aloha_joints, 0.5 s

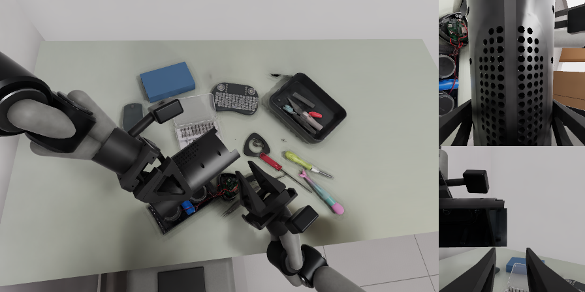R joints 0 62 -47 -100 32 -68 2, 395 -174 187, 76 51 40, 56 -83 0, 29. L joints -85 19 -96 -70 99 44 -51, 375 -47 213, -38 -70 -61, -56 -36 75, 73. Camera 294 -71 607, 34 -13 -93, -10 -99 10
[-1.492, 0.330, -1.680, -1.225, 1.720, 0.776, -0.889, 0.81, -0.003, 1.074, -0.812, -1.737, 0.560, -1.181, 0.042, 0.32]

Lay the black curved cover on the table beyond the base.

[-1.491, 0.330, -1.679, -1.225, 1.720, 0.778, -0.889, 0.35, 0.051, 1.065, -0.775, -1.789, 0.470, -1.155, 0.094, 0.33]
